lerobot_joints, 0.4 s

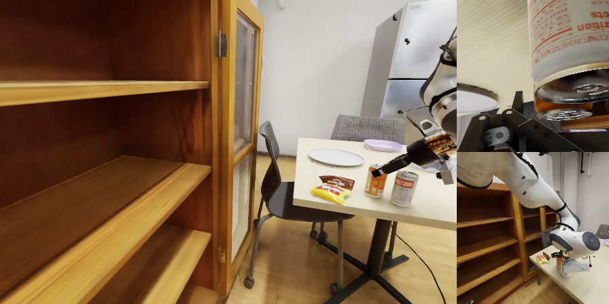R joints -19 42 -21 -108 95 131 -134, 601 -321 86, 68 28 -68, -36 93 2, 87. Camera 100 398 385, 90 -31 -30, -33 -94 0
{"j1.pos": -18.5, "j2.pos": 42.4, "j3.pos": -20.8, "j4.pos": -107.9, "j5.pos": 95.3, "j6.pos": 130.9, "j7.pos": -133.8, "grip.pos": 100}

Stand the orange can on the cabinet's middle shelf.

{"j1.pos": -18.2, "j2.pos": 42.4, "j3.pos": -20.2, "j4.pos": -107.9, "j5.pos": 97.1, "j6.pos": 133.3, "j7.pos": -134.3, "grip.pos": 51}
